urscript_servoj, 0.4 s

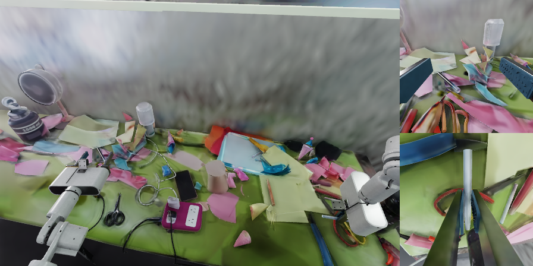R joints 1 41 -28 -97 77 63 -23, 356 -493 66, 11 -10 -99, 97 -22 13, 8. L joints -79 -98 97 -103 35 11 -26, 579 412 146, 99 0 -13, 0 -100 -1, 94. Torso joints 255. Base. Camera 56 -1 730, 75 0 -66, 0 -100 0
servoj([0.0092, 0.7179, -0.4962, -1.6967, 1.3448, 1.0987, -0.4057]) # right
rq_move(234) # right
servoj([-1.3776, -1.7043, 1.6951, -1.7987, 0.6099, 0.1994, -0.4484]) # left
rq_move(0) # left
set_torso([0.255])
set_base([0.000, 0.000, 0.0000])

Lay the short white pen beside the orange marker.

servoj([-0.1108, 0.8817, -0.2520, -1.4414, 1.3268, 1.2236, -0.0178]) # right
rq_move(255) # right
set_base([0.000, 0.000, -0.0001])
